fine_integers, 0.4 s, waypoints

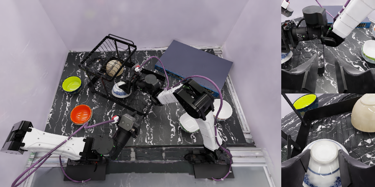R 383 142 109, 46 89 -4, 84 -45 -30, 49. L 129 48 244, 85 -52 4, -52 -85 0, 30. Camera -126 25 850, 51 2 -86, 0 -100 -2
38292,14189,10921,-16506,-6871,-13059,4923,12904,4823,24428,18675,-5290,19507,2968

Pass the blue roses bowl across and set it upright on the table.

36223,9891,19204,-15971,-3373,-12282,3123,13323,4200,25666,18629,-4817,19591,3020
